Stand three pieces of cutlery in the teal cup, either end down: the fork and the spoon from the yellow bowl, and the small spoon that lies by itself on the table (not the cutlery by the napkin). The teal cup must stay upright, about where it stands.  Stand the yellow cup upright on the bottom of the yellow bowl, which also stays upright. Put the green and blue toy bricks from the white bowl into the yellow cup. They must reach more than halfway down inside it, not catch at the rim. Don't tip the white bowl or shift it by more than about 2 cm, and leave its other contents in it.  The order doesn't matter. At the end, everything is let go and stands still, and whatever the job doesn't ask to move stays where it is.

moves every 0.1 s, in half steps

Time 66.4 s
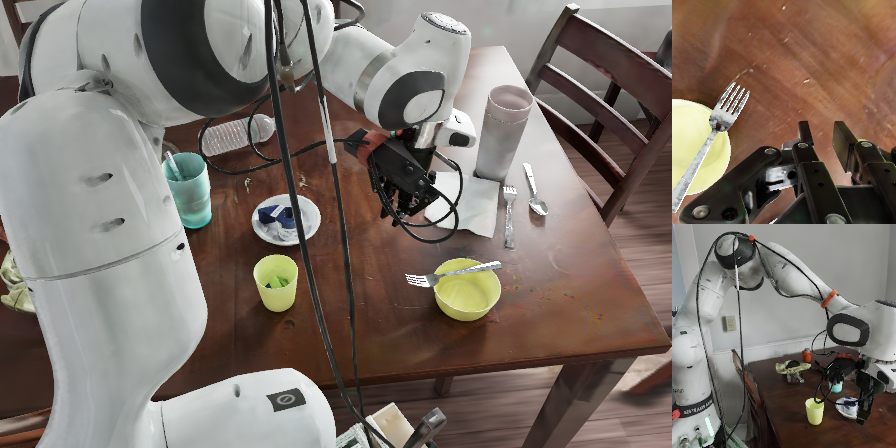C547 R525682423485598491428495569023e464559351

R560514510483534506500
R572516508483536506500
R575520505481538509500
R562518508483532508500
R573522505484534510500
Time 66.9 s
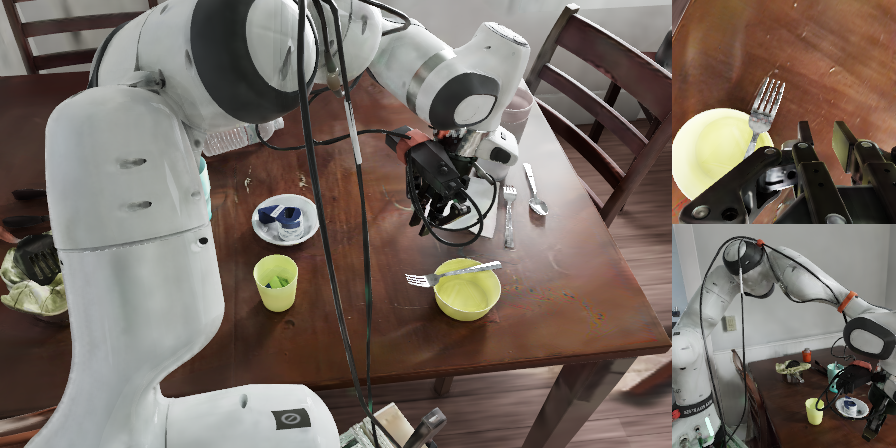C547 R537684419475596488444496583023e472566357

R579524502484536512500
R569522504484534510500
R577528502484534512500
R575532503484532512500e585568527
R571532504486530512500e584568523
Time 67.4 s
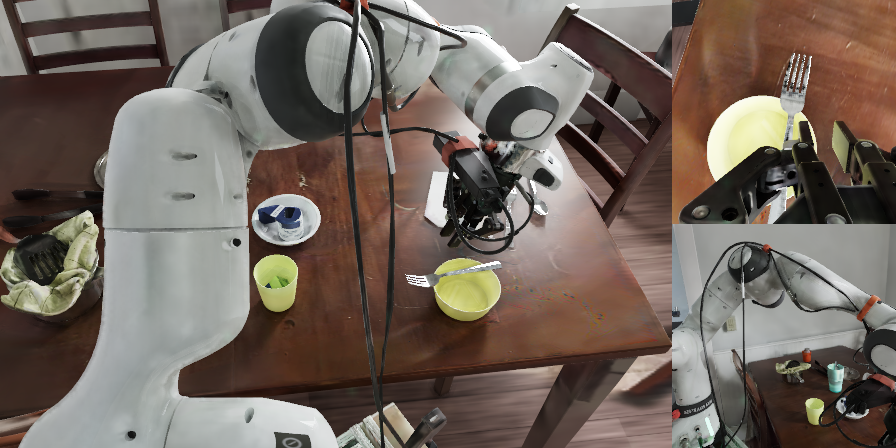C547 R550687415463592488461496592023e484574361

R565534505488526509500
R553534506489520507500
R542532511489516505500
R530530513488512503500
R524526515488510503500
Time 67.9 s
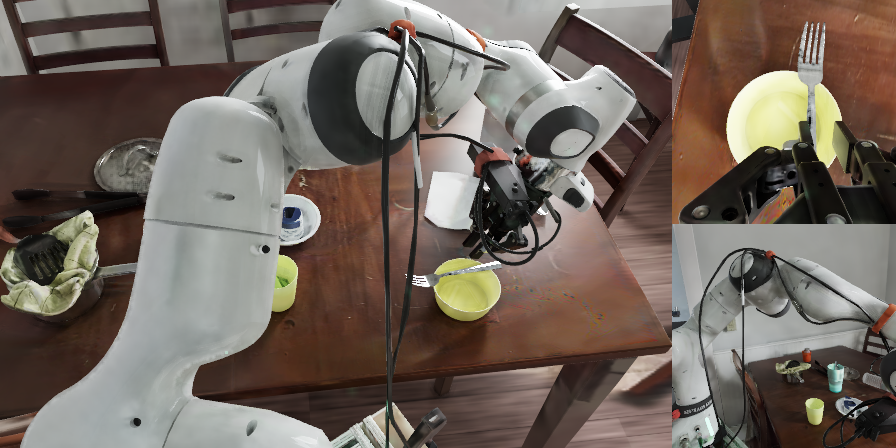C547 R558691413457590490471496596023e494580362

R518522514490510500500
R517522512492508500500
R515522511492506500500
R514524509492506500500
R514524509492506500500
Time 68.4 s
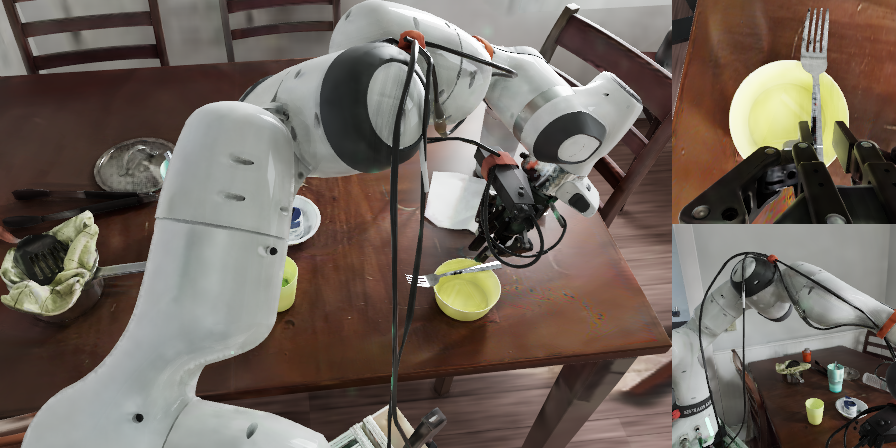C547 R561693413456589490473497596023e496583363

R513520509492506500500
R509516512492506500500
R505514513494506499500
R503512514494504499500
R503510514494504499500
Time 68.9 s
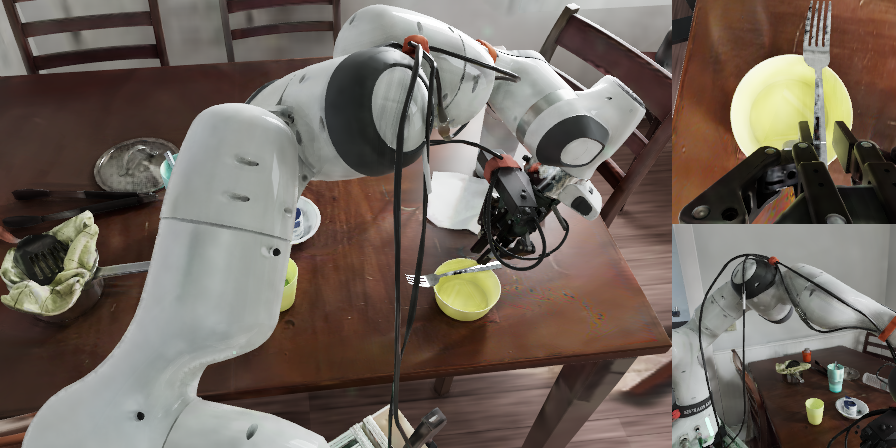C547 R562694413456589490473497596023e497585363

R503510512494504499500
R502510510494504499500
R503508505
R503506503
hold
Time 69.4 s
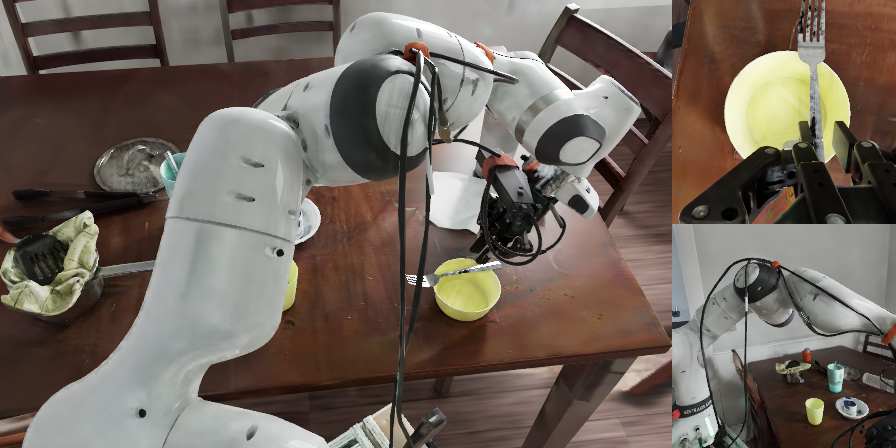C547 R562696414456589489475500597023e498587364

hold
R500496500
R498496499
R498496499
R498498499
R498498499
R498498499
R498498499
R498498499
R496524507500498500500
R494552516500494500500
R493568512
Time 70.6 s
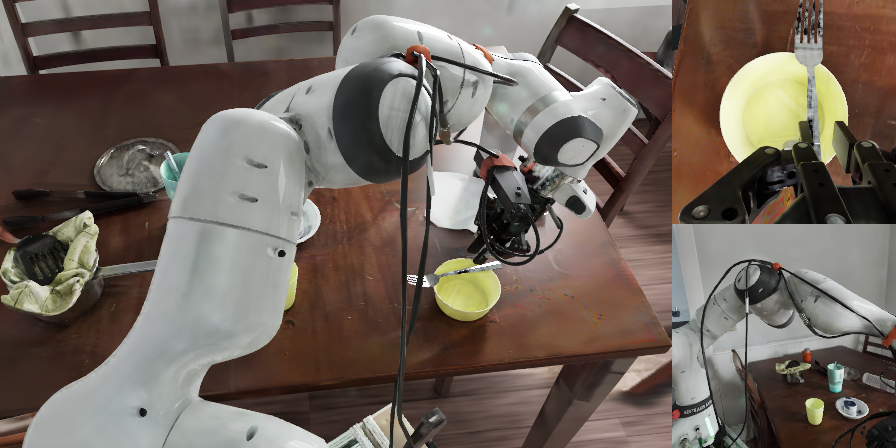C547 R561698415455588488474500597023e499588364

R498576507
R505564503
R509546502503498495500
R511528502505498495500
R510518500505498495500
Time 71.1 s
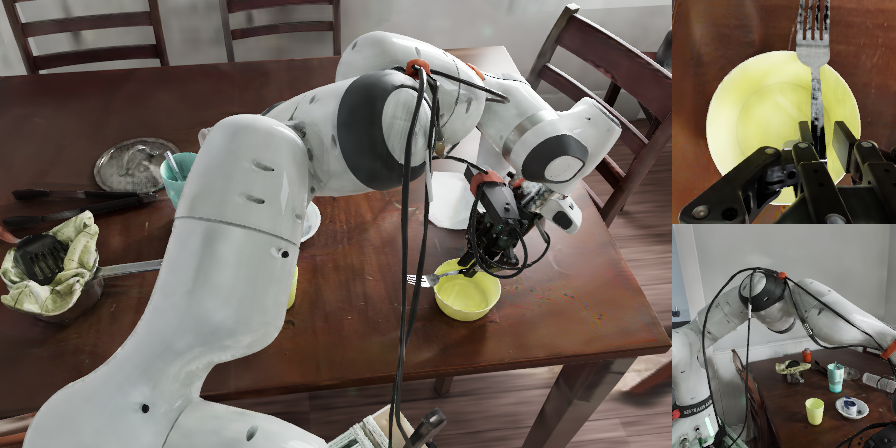C547 R558706414454588486474502597023e499592366

R510514500505496495500
R510514498505496495500
R509514496505496495477
R507514496505496495477
R507514496505496495480
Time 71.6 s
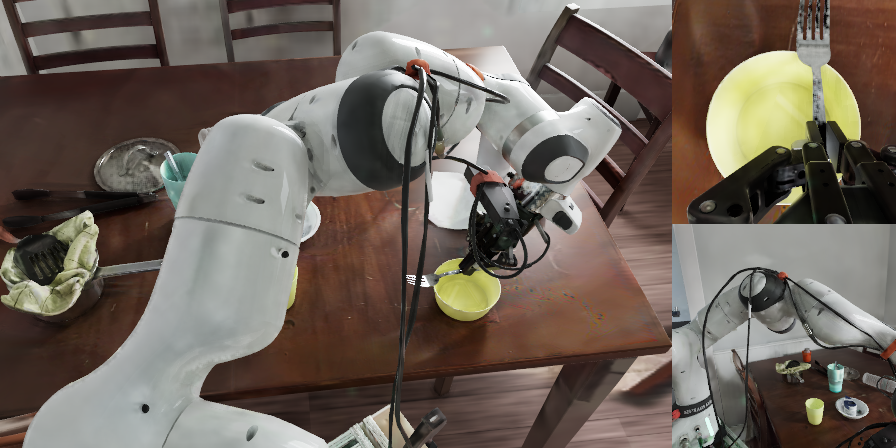C547 R558706414454588486474502597011e499592366

R507514496505496495488
R507502496505496495489
R507490496505496495489
R498468499506492492490
R488446503508490490490
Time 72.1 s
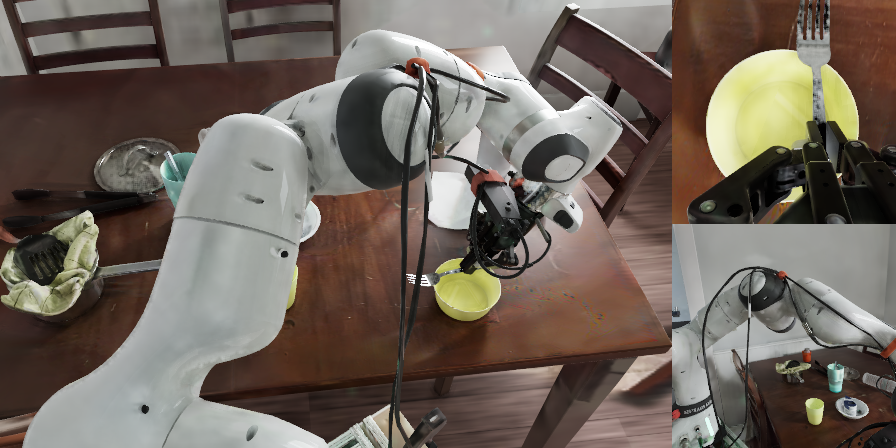C547 R559705415455588487473501596011e498591366

R463428509509480486490
R442420514512470481490
R421428515513464478490
R409440514513460476490
R423458504511466479490
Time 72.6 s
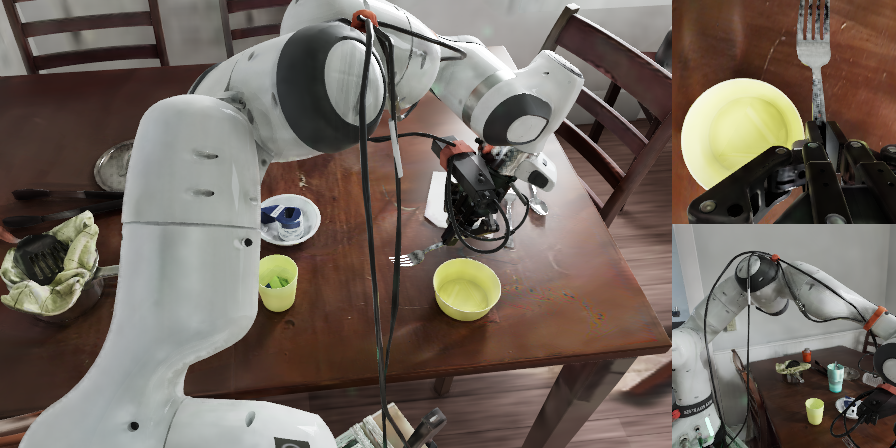C547 R550693421465593487459497591011e486580364

R426464499511466479490e422416459
R430466498513464478490e429418451
R443468495512468483490
R435462503515466484490
R430458509514462482490
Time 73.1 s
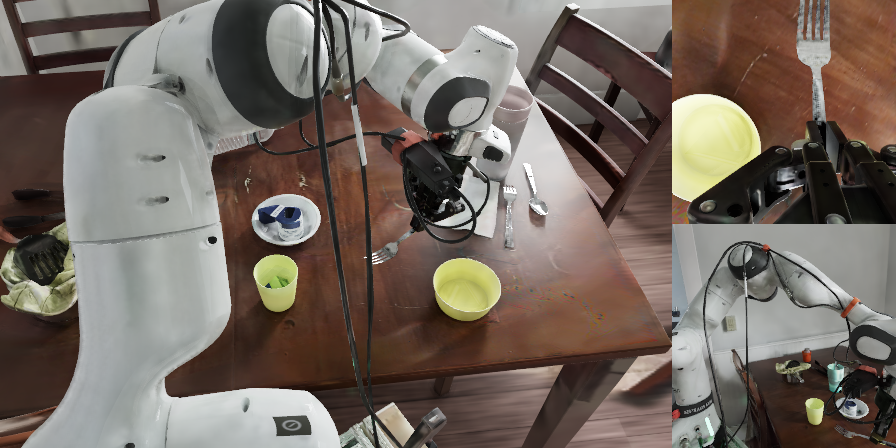C547 R535688425480597488440498580011e472568359

R442462506512466483490
R434460508514464482490
R432458510516462480490
R446462505514468482490
R440460506517466484490
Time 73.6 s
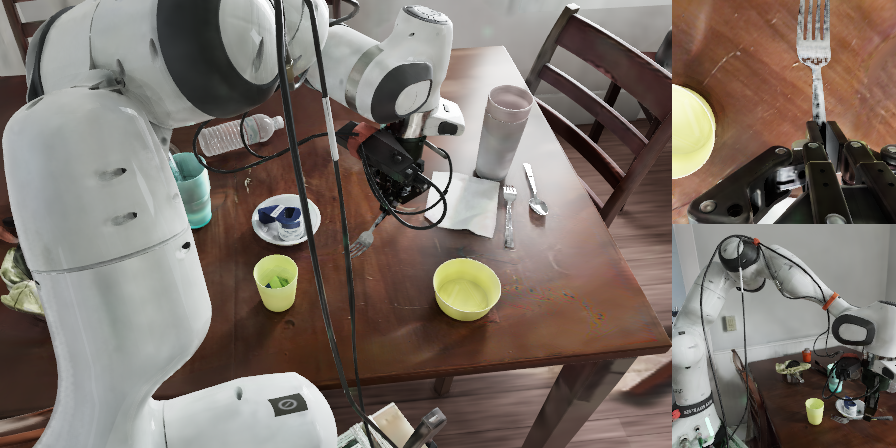C547 R522682430492599493425499566011e463560351

R436458509519464485490
R448462506518468488490
R440458508520466489490
R437456513522462489490
R447460509520466491490
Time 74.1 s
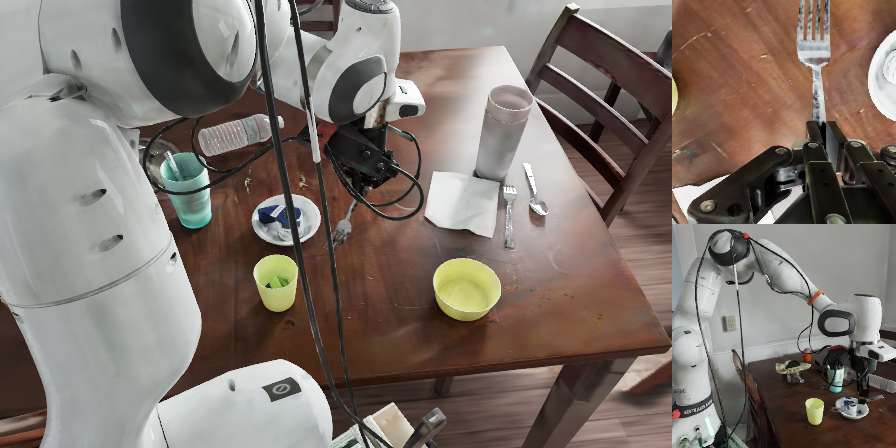C547 R509677435500600503414499551011e459553343

R439458511520464491490
R435454513522462491490
R445460511520466491490
R438458515523464492490
R434456518522462491490
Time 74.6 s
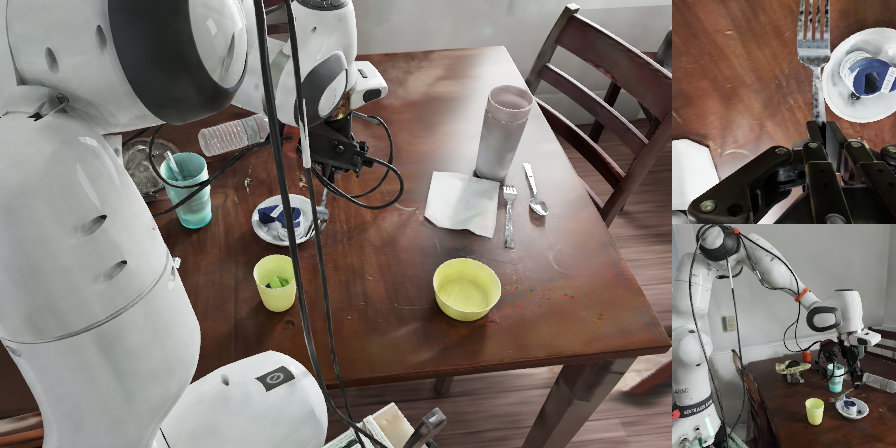C547 R497671439503599515406498533011e458548334

R446460513520466491490
R438460517521464493490
R431458521523462494490
R443462518521466495490
R437460519524464496490
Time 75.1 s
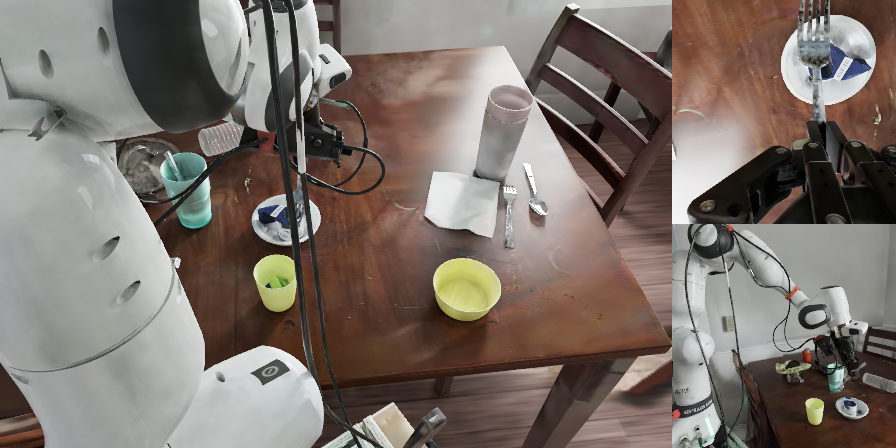C547 R484666444503596527401499514011e459545328

R431456521524460498490
R440460516523466501490
R435458520523464503490
R431458523525462502490
R443462520523468503490
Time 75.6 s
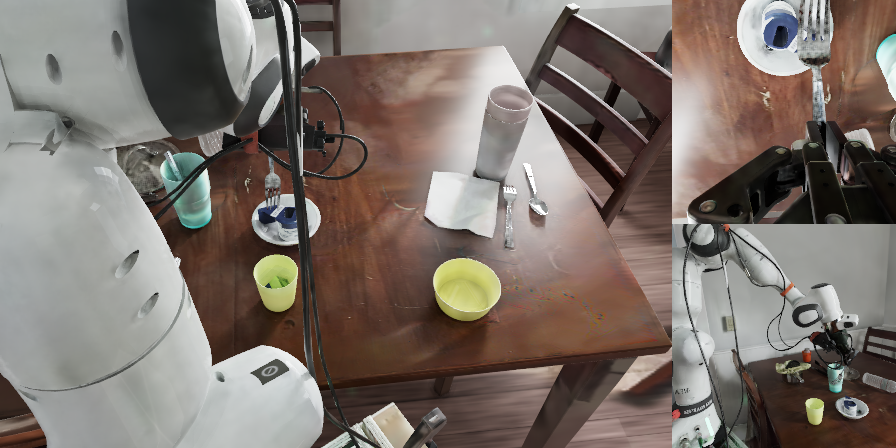C547 R472660448496593537400497494011e460543325

R442460522525466502490
R440458525525464502490
R452462522523468501490
R447460527525466500490
R440456533527464500490
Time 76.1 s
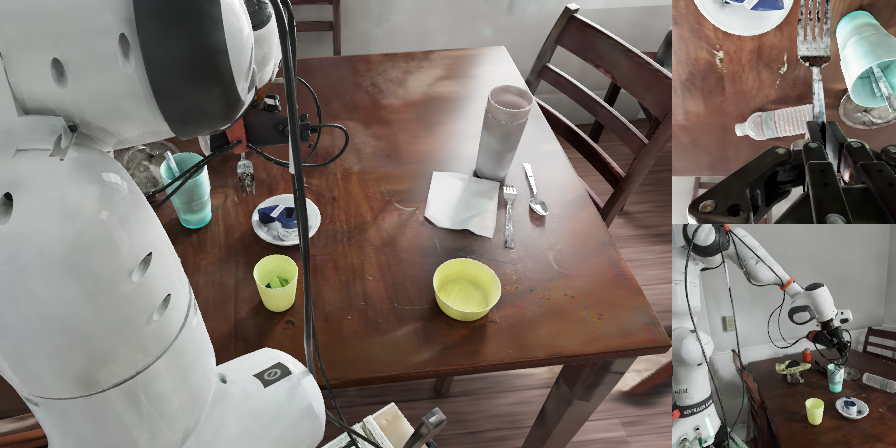C547 R458655451484587547403496474011e460543323

R450460532525470500490
R445462538525468500490
R439464539525466502490
R451472536521470503490
R444478540520466506490
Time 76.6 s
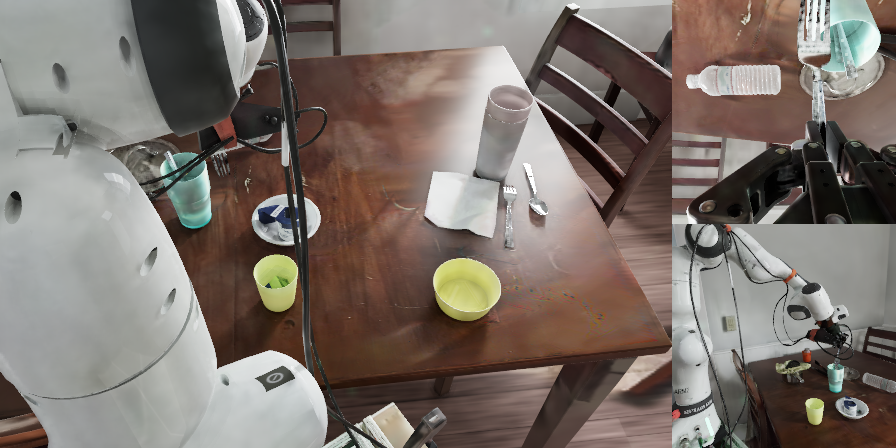C547 R444649456469578554411497454011e459543323

R436484544521462509490
R448490541518468506490
R447494546520470507490
R447496544518470506490
R447496544518470508490
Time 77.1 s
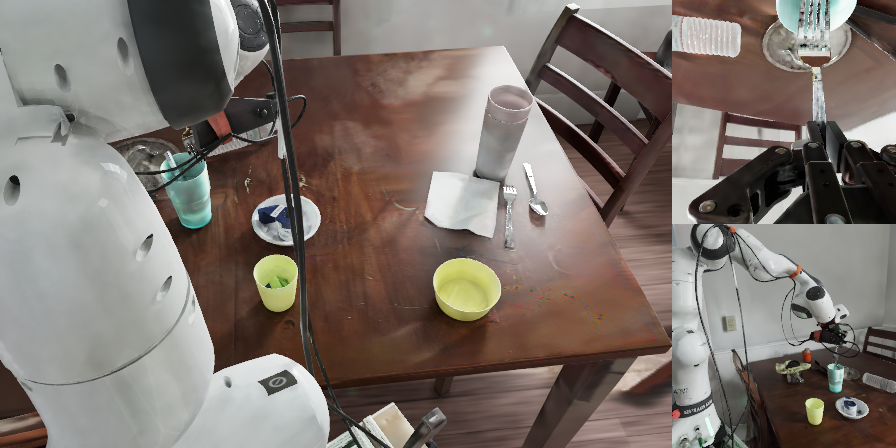C547 R432647460453570554422496438011e457544326

R464498537514478505490
R472498536513482503490
R475500533513482503490
R476498530513484503490
R480500529511486502490
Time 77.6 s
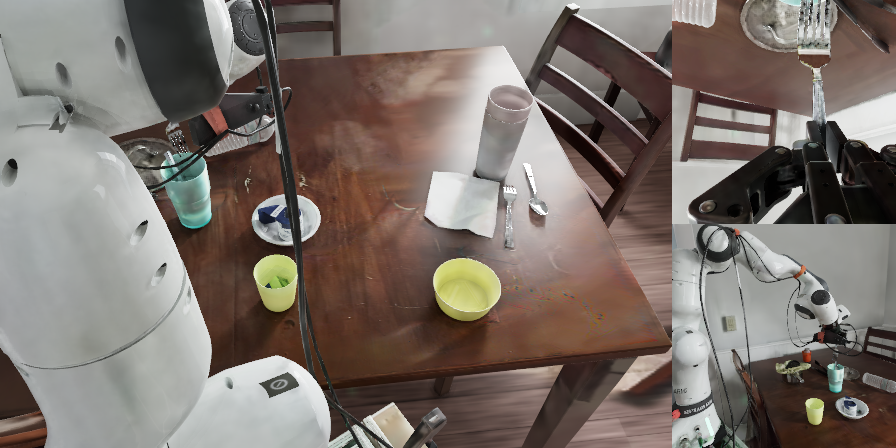C547 R425646463445565553429497429011e456546329

R484500527511488502490
R488500526509488502490
R487500524509488502490
R490502525509490502490
R490502525509490502490
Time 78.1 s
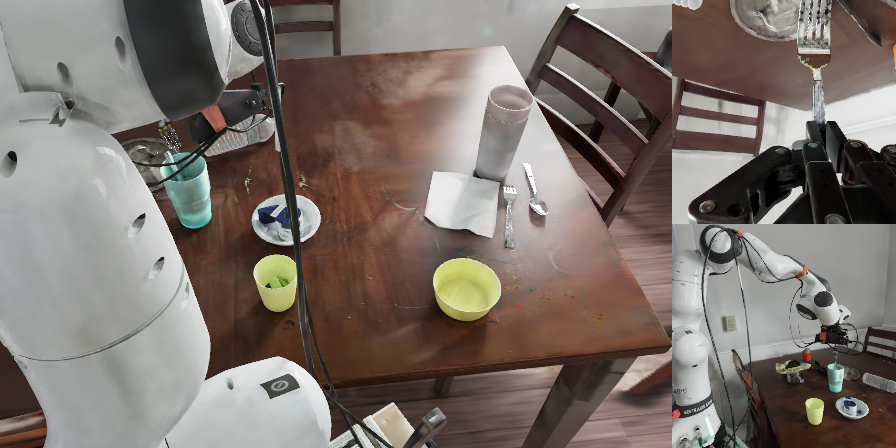C547 R421645464441562551433498425011e455547331

R493502522508492500490
R499504521506494499490
R502504518506496499490
R504502516506496499490
R504502516
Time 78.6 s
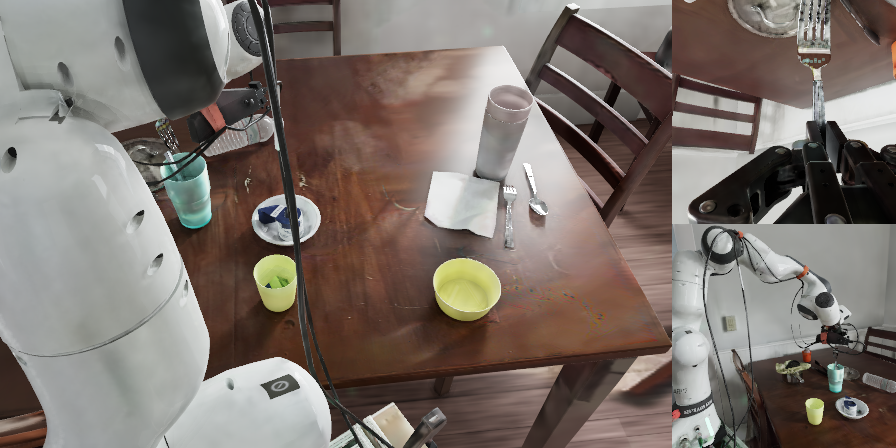C547 R420645465440562551435499424011e455547332

R504502516
R503504514
R503504512
R501504506
hold
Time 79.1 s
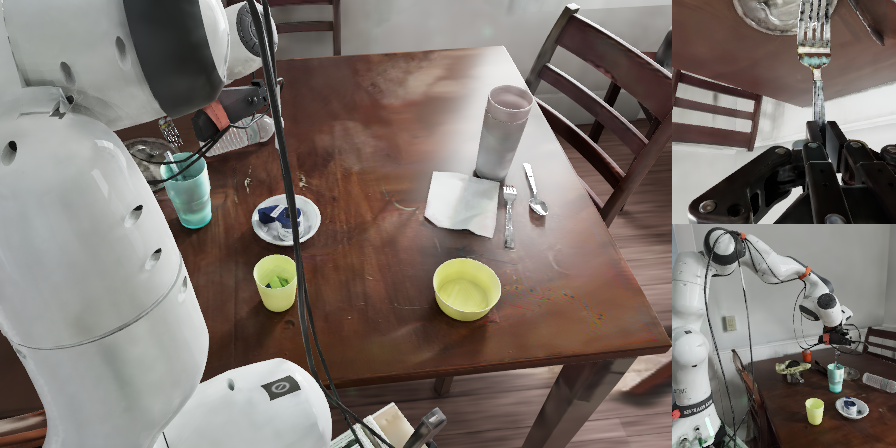C547 R421646467439561551436500423011e454548333

hold
hold
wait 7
R500526502
R500554508
R503584505
